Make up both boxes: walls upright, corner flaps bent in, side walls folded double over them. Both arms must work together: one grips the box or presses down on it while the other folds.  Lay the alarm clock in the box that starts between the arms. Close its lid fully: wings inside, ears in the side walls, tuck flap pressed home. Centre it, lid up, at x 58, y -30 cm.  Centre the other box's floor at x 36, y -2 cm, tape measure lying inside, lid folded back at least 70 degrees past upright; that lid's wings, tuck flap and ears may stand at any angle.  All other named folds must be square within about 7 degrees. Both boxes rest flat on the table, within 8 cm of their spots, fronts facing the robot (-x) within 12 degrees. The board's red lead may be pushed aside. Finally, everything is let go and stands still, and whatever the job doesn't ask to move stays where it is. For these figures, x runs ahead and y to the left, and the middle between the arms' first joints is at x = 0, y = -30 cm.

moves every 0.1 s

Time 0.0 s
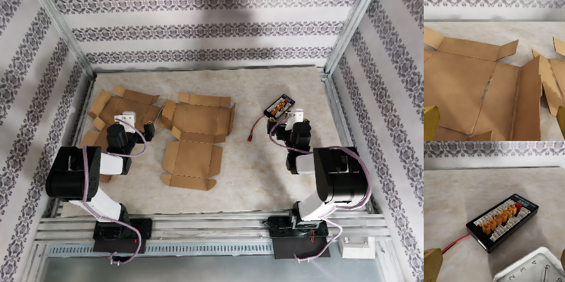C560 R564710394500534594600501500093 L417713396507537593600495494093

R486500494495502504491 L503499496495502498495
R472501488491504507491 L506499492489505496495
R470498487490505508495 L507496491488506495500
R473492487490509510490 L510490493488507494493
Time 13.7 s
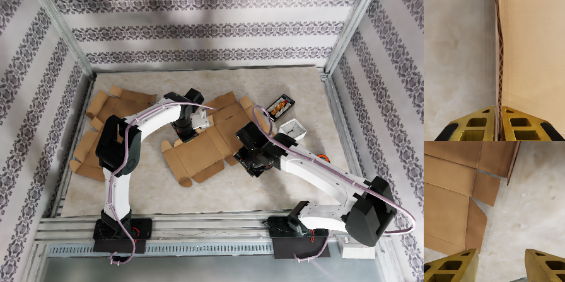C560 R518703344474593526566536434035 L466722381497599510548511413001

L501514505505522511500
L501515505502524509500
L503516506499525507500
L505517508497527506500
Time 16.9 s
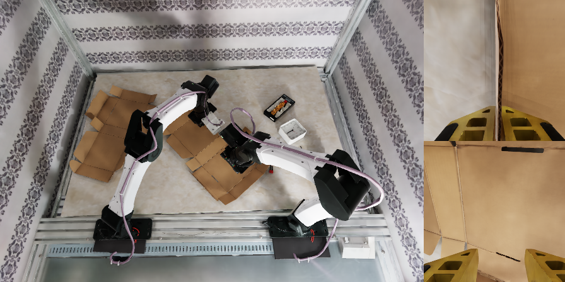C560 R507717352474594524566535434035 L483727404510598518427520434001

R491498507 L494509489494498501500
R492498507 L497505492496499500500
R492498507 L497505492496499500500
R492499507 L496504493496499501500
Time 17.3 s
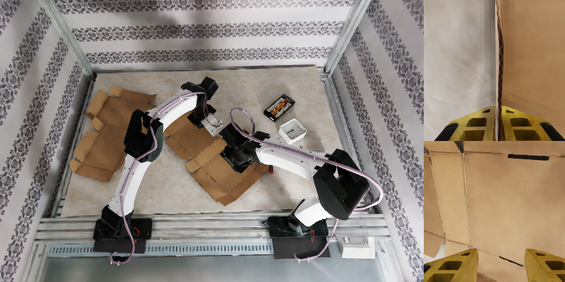C560 R507716352474593525566536434035 L483728402510598515427518434001

R493499506 L497502495
R496499504 L498500497
R499499502
R500499502
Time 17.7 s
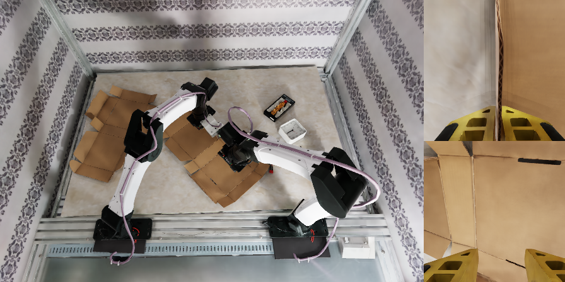C560 R505716353473593525565537434035 L482729401509599513427516433001

hold
hold
hold
L501499502
L501499502
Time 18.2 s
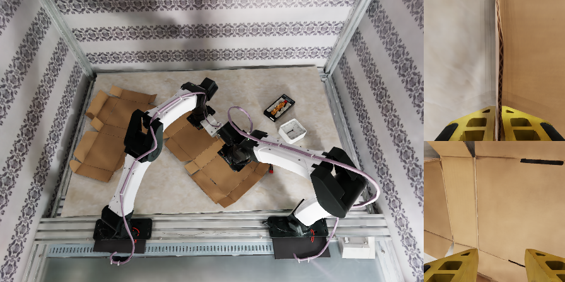C560 R505716354473593525565537434035 L482729401509599513428515433001

L501499502
R496512506500501499500 L501499502
R490524512 L501499502
R485533518500502500500 L501499502
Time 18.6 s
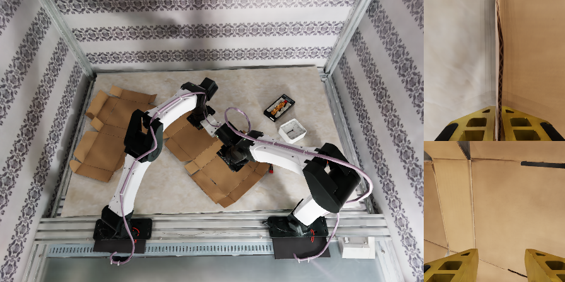C560 R504721355476594524566534433035 L482729401509599513428516433001

R482533521501503501500 L501499502
R485524518503502503500
R489518514504502503500
R493515509503501503500
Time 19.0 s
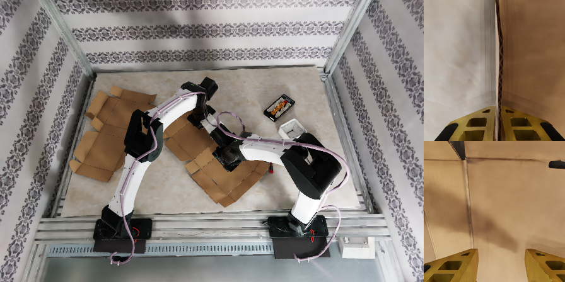C560 R500730360476594525564535432035 L482728401509599513428516433001

R498519504
R501517500
R504514497
R505514496 L501495499
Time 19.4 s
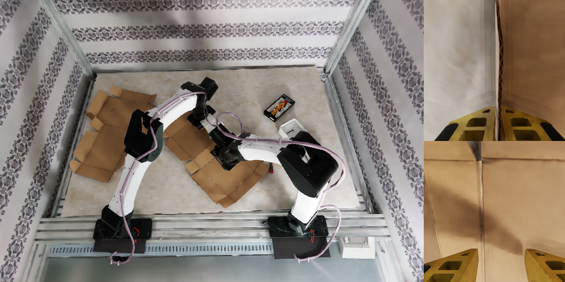C560 R498731362474593527563538433035 L482729401509599513428516433001

R506515495 L502489498
R507515494 L503485497
R508515494 L505481495
R508515493498500498500 L507480493
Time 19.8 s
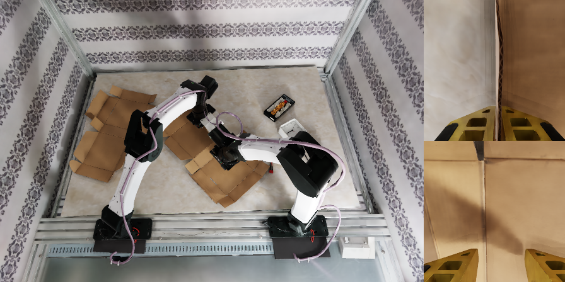C560 R497731362473592529563540433035 L482726401509599513428515432001

R509515492497500498500 L509479491
R510515492497500497500 L508483492
R510515491496500497500 L508485493
R510515491496500497500 L507488494
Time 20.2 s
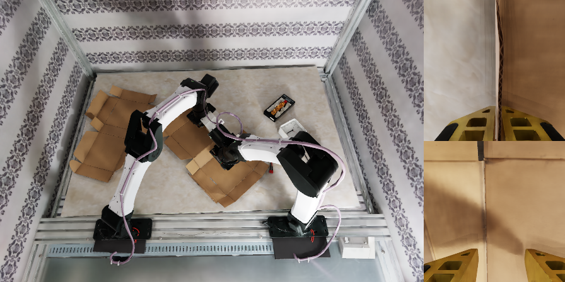C560 R497731362472592529563540433035 L482724400509599512428515432001

R510515491496500497500 L507488494
R512502489496500497500 L507488494
R514490487496500497500 L507488494
R516478484496500497500 L506489495
R517466483497500497500 L506489495
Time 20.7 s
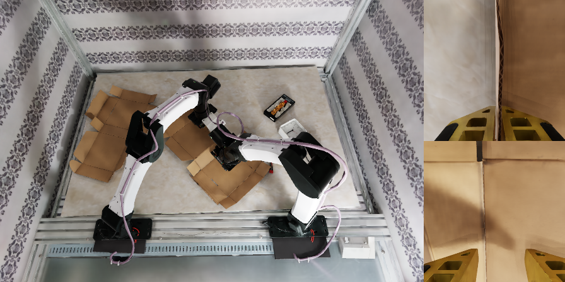C560 R499730360474593527564537432035 L484724399508599512428514432001

R525464479500500501500 L502490499
R532467476504500504500 L498490503
R535478474504500504500 L497491504
R538487471503500503500 L498493504
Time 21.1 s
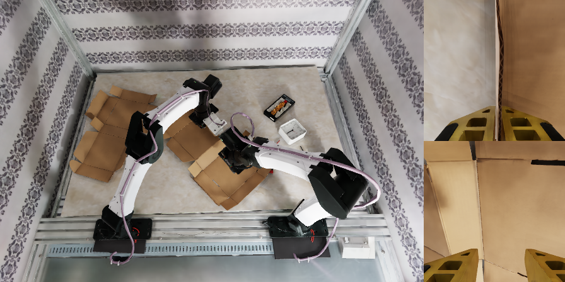C560 R506720354470590532561544434035 L485722398509599513428515432001

R538489474504500503500 L499498502
R536489476504499503500 L499502502
R536488476505499504500 L499502502
R537489474505498505500 L499502502
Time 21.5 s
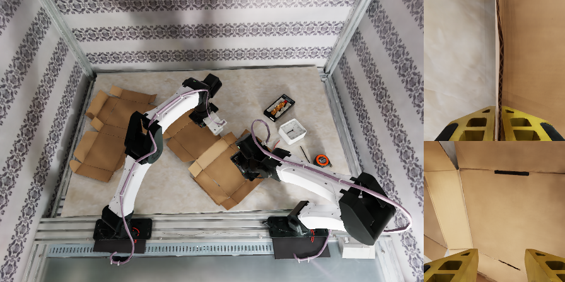C560 R516716348466586538558551436035 L485721398509599513428516433001

R535493473503498504500 L499502502
R533496470503497504500 L499502502
R530501469502496504500 L499502501
R529505468501496503500 L499502501
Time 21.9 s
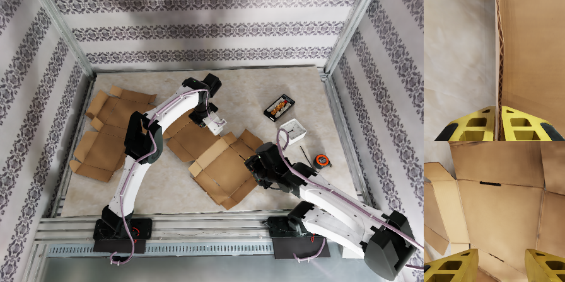C560 R527713342462580546553560440035 L484721398509599513428516432001

R519506475499495502500 L500502501
R514510477498495501500 L500502501
R512512478498495501500 L500502501
R512514478498495501500 L500502501
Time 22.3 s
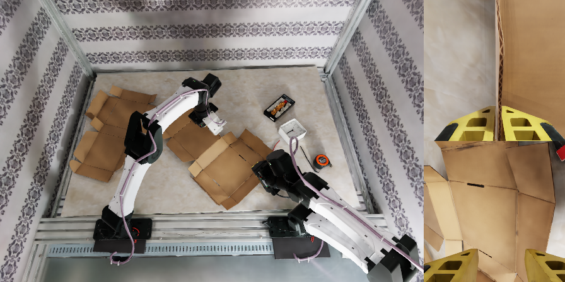C560 R532714337461579548553562441035 L484721398509599513428516432001

R510509481499495502500
R507509483498495502500 L500502501
R506510483498495502500
R505510483498495502500
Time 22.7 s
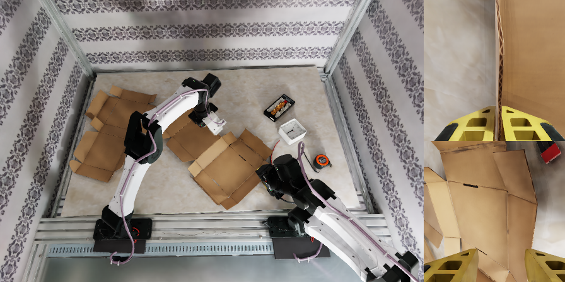C560 R535714335459577550551564443035 L484721398509599513428516433001

R505510484498496502500
R505509484498496502500
R503508487498496501500
R501507488498495501500
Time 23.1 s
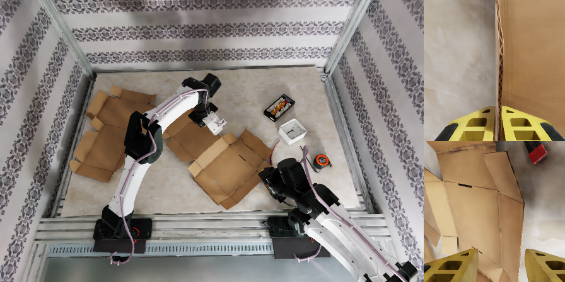C560 R536715333459576550551565443035 L484721399509599513428516433001

R499506490498495501500
R498505491498496501500
R498505492498496502500
R498505493498496502500
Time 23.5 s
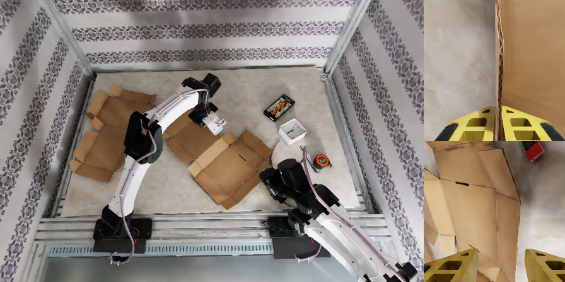C560 R536716332458577549552564443035 L484721399509599513428516433001

R498504493498497501500
R498502495
R499500497
hold
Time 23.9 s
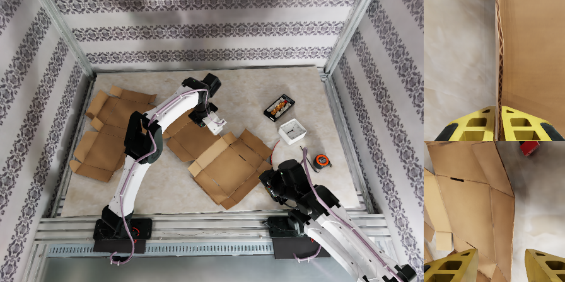C560 R536717331457577547552564443035 L484721399509599513428516433001

hold
hold
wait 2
R498508505501499500500
R497517509
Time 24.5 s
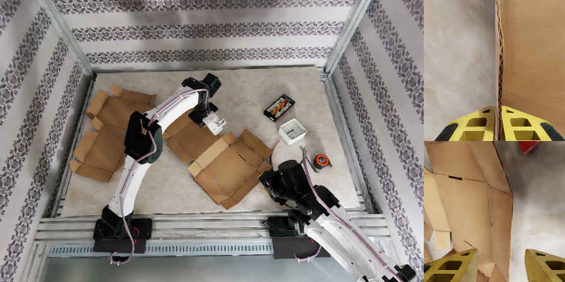C560 R536718330457578546553563443035 L484721399509599513428516433001

R492523514
R487520519
R487510519504500503500
R489501517506500504500
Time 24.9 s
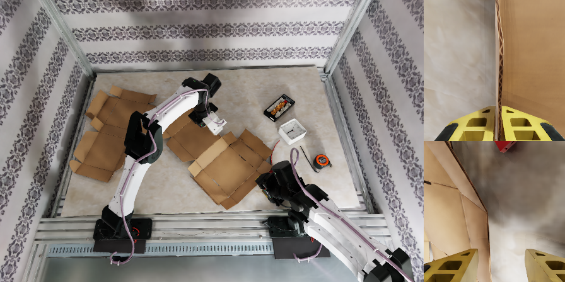C560 R535728332459581542555559441035 L484721399509599513428516433001

R491496515507501505500
R494498511506501504500
R496499508504501503500
R496498507503501502500
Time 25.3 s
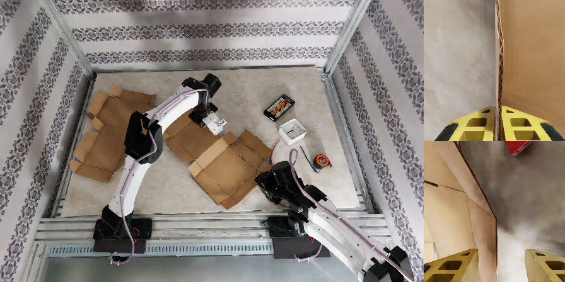C560 R534728334457579545554562443035 L484721399509599513428516433001

R493496510503501502500
R491496512502501502500
R490497514
R489494517503502502500
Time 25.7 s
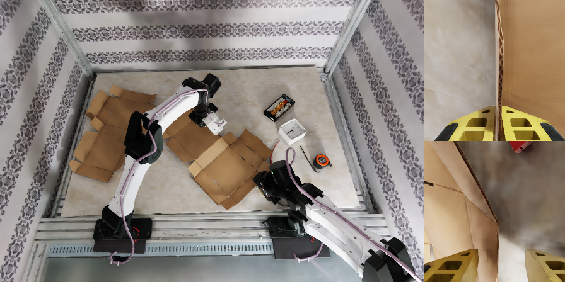C560 R533730334458580542556560443035 L484721399509599513428516433001

R486490520505502503500
R485488522506502504500
R488487520505503504500
R492487517505503504500
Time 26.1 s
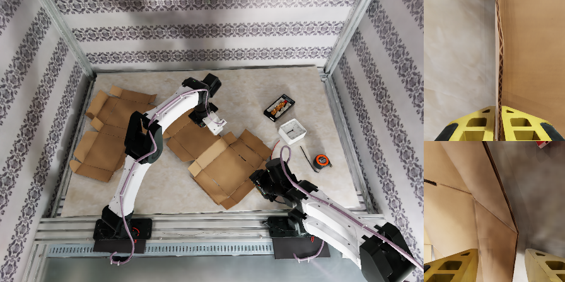C560 R531730336457580542556561443035 L484721399509599513428516433001

R493484514505503503491
R493482514504503503491
R493483514504503503488
R494485513504503502492
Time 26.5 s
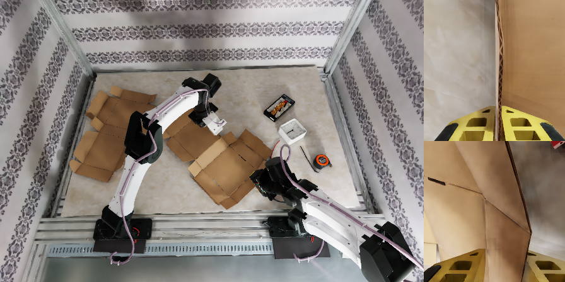C560 R530729337456579543555562444022 L484721399509599513428516433001

R496489511503503502489
R496490511503503502492
R497491511503503502491
R497492511504503502495
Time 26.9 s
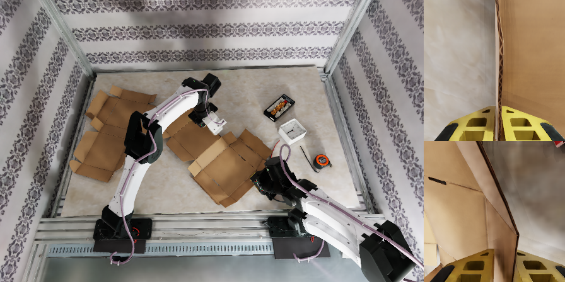C560 R529729337455578543555562444008 L484721399509599513428516433001

R497496511497501500500
R498503509490499497500
R497503509484496495500
R497502507483494495500
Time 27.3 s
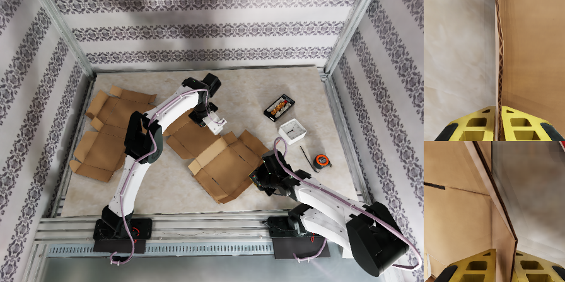C560 R529730340459585533558552437006 L484721399510599514428517432001

R497499504482493496500 L500500497
R497499499480492496500 L500500497
R497498497478493496500 L500500497
R498498496477494496500 L500500498
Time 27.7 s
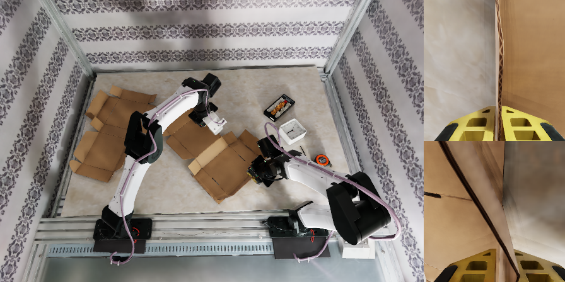C560 R528730343462592514563536432006 L484721399509599514428517432001

R499499494476495496500 L500500498
R500500493475495496500 L500500498
R500499493475496496500 L500500498
R500498493474497496500 L500500498
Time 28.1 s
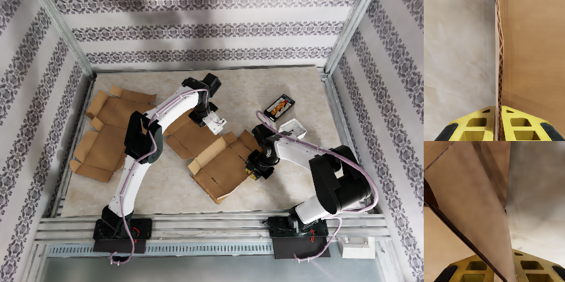C560 R527730344467594491568517428006 L484721399509599515428517432001

R500498492481498498500 L500500498
R501498492488499500500 L500500498
R501497492493499501494 L500500498
R502498492494500500494 L500500498
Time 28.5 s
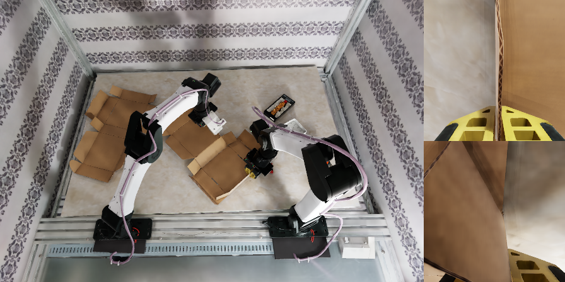C560 R527730343469593483568509428002 L484721399509599514428516432001

R501498494495500501500 L500500498
R500498494495499501500
R500499494496499501500
R500500495497499500499
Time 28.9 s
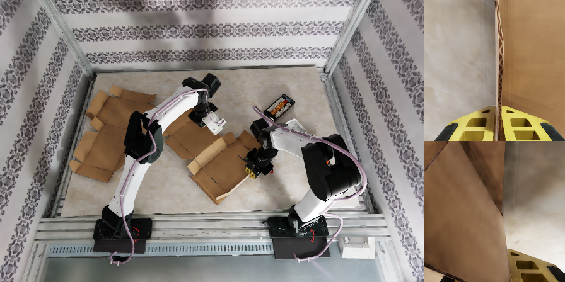C560 R527729343468593481568508427001 L484721399509599514428516432001

R501500496
R501503497
R501507497
R501509497
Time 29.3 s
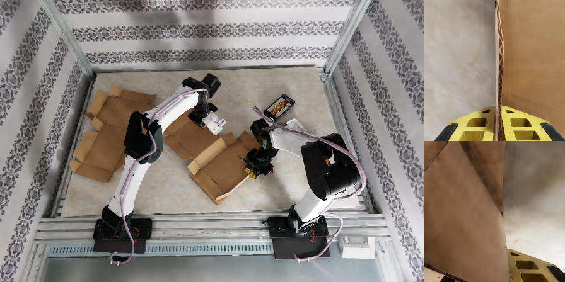C560 R527730343468592479568507427001 L484721399509599513428515432001

R501511498
R501513498
R501513498
R501513498
R502513498
R502513498
R501513498
R501513498
R501513498
R502513499
R502513499
R502513499
R501513498
R501513498
R501513499
R502513499 L502503497
R502513499 L504506495
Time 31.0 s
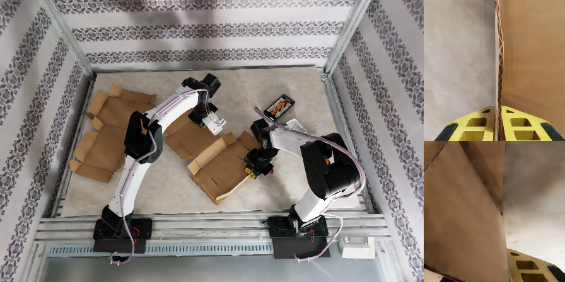C560 R527730343468592479567507426001 L484722399509599513428515432001

R502513499 L507501491
R502513499 L512492488
R502513499 L515487485
R502513499 L517486482
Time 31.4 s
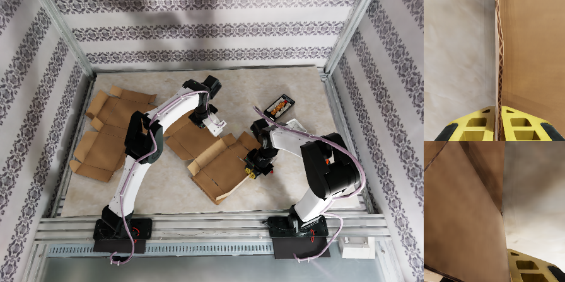C560 R527730343467592479567507426001 L484723399507599514428515432001

R502513499 L519485480
R502513499 L519486480499499497500
R502513499 L520487478498499496500
R502513499 L522488476497499496500
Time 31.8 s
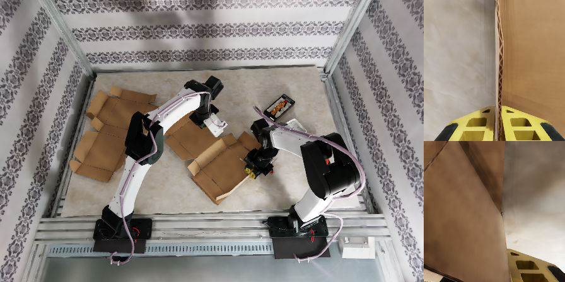C560 R527730343467592479567507426001 L484722399505598517427515433001

R502513499 L524488475496499495500
R502513499 L526489473496500495500
R502513499 L526490472495500494500
R502513499 L526490473495500494500
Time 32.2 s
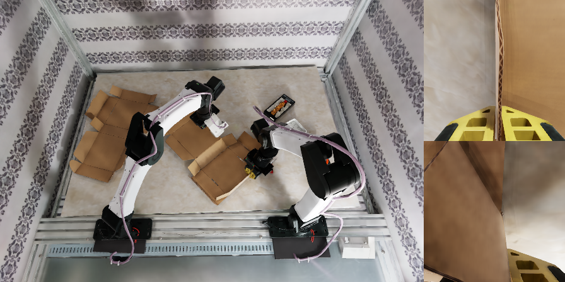C560 R527730343467592479567507426001 L484721398503598519427515433001

R502513499 L525491473494499493500
R502513499 L525492473494499493500
R502513499 L525492473494500493500
R502513499 L525492473494500493500
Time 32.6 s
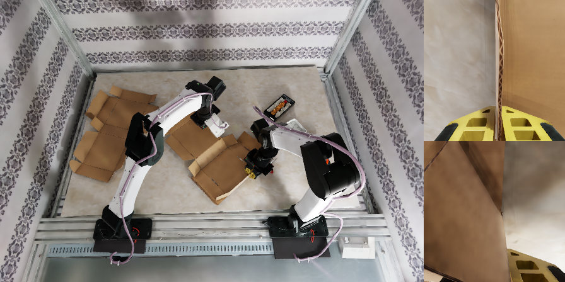C560 R527730343467592479567507426001 L485720397503598520427516433001

R502513499 L523495475493499493500
R502513499 L520499479493499493500
R502513499 L515504484493499494500
R502513499 L510506490495500496500
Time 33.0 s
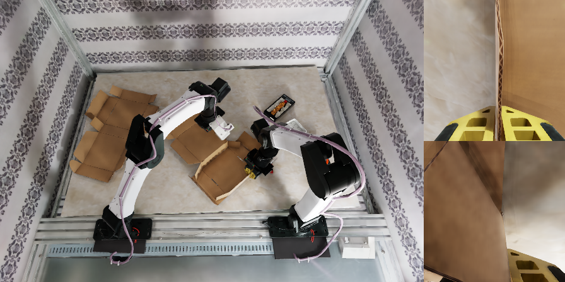C560 R527730343467592479567507426001 L491718391509598515428517432001

R502513499 L503506497
R502513499 L497504504
R502513499 L496504504
R502513499 L497503504
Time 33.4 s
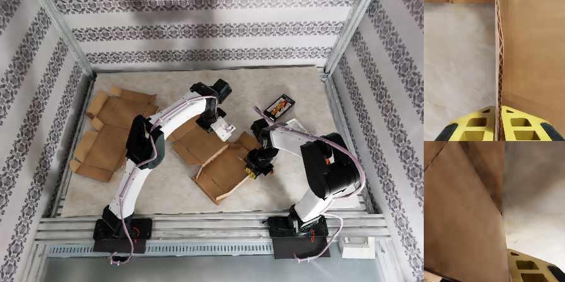C560 R527730343467592478567507426001 L492718390510599514428517432001

R502513499 L497503504
R502513499 L497503504
R502513499 L497503503
R502513499 L497503503
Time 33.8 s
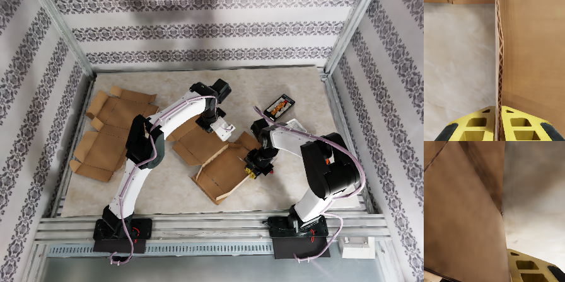C560 R527730342467592478567507426001 L492718390510599513429517432001

R502513499 L497502503
R502513499 L497502502
R502513499 L497502503
R502513499 L497502503
R502513499 L497502503
R502513499 L498501503
R502513499 L498501502
R502513499 L498501502
R502513499 L498501503
R502513499 L498501502
R502513499 L498501502
R502513499 L498501502
R502513499 L498501502
R502513499 L498501502
R502513499
R502513499
R502513499 L499501501500500501520
R502513499 L500501501500500501520
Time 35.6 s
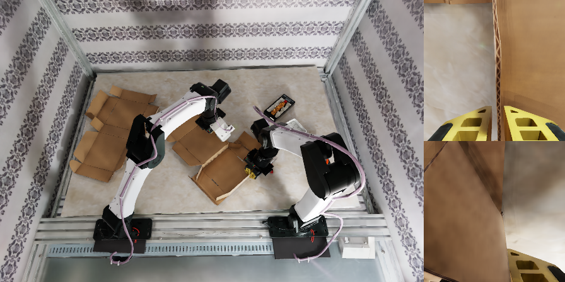C560 R527730342467592478568507427001 L491721390509599512427515434013

R502513499 L500498501501498500513
R502513499 L502488501502497497500
R502513499 L503483502502496496500
R502513499 L503484501502496496500
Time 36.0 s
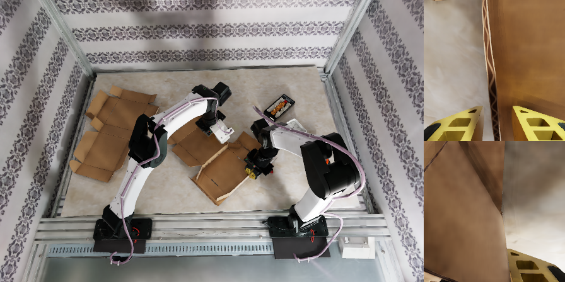C560 R527730342467592478568507427001 L491723391507599512426513434020

R502513499 L503484501502497497500
R502513499 L503484501502497497500
R502513499 L501474499502498497500
R502513499 L499465497501499498500
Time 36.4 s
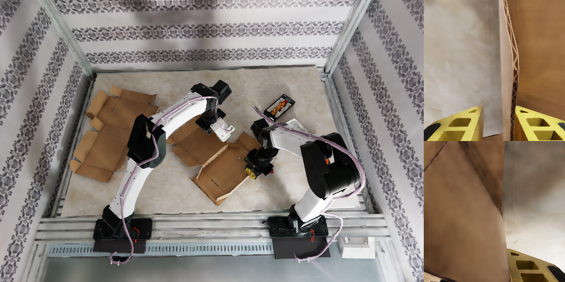C560 R527730342467592478569507428001 L492719392509599514428516433020

R502513499 L497461494
R502513499 L494462490
R502513499 L491479487496500502500
R502513499 L490493486495500503500
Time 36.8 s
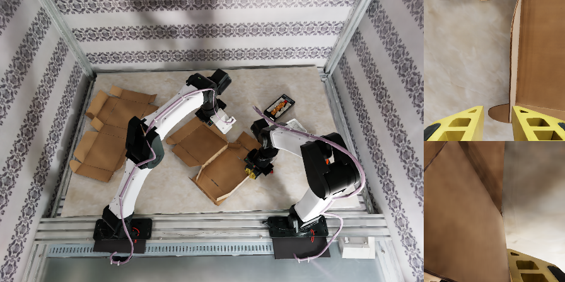C560 R527730342467592478569507428001 L493707393513597519429522433020

R502513499 L485500474495500504495
R502513499 L481501462496500504495
R502513499 L481501461498500503500
R502513499 L488498464503500500493
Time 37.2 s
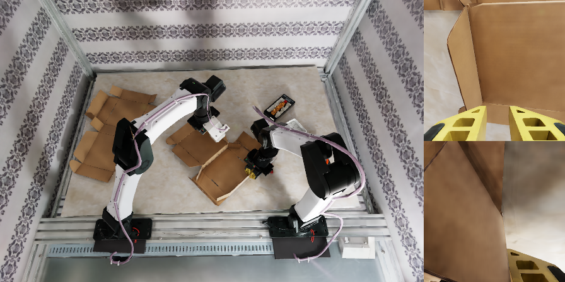C560 R527730342467592478569507428001 L485705381509599514428516432013

R502513499 L491501467505500499493
R502513499 L488507465505499501500
R502513499 L487510465505499501493
R502513499 L487511466506499501493
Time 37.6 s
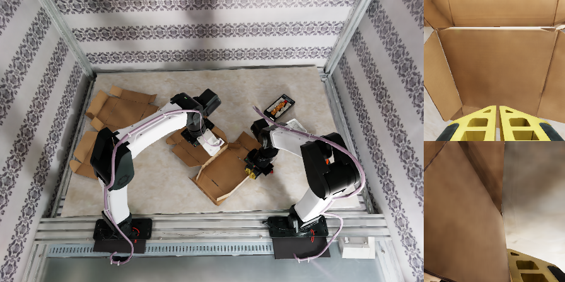C560 R527730342467592478569507428001 L480704368509598517428518433000

R502513499 L486512465505499501500
R502513499 L486513466505499501500
R502513499 L486515465505498500500
R502513500 L486516467505498501500
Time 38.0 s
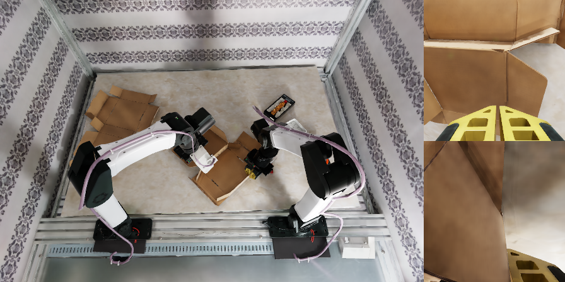C560 R527730342467592478569507428001 L475706355509597521428521434000

R502513499 L490514478504498501500
R502513499 L492513484504498501500
R502513499 L492515487504498501500
R502513499 L491516484503499502500
